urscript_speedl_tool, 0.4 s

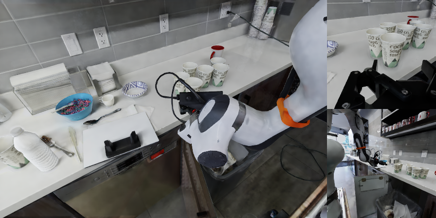R 116 422 534, 6 22 97, 100 0 -6, 88. Camera 538, -4 66 75, 100 6 0

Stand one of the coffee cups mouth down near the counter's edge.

speedl(in_tool([-0.029, 0.004, 0.132, 0.00, 0.00, 0.00]), a=5)
rq_move(0)
